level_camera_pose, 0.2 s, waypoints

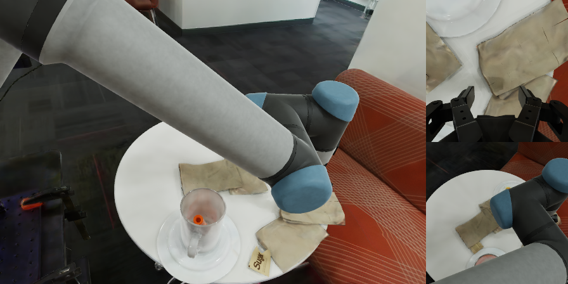R 229 516 386, 0 100 0, 86 0 -51, 62. Camera 577, 5 67 74, 100 -8 0
R557629347500600500586500449062

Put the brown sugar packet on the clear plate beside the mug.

R546630325500600500591500458062
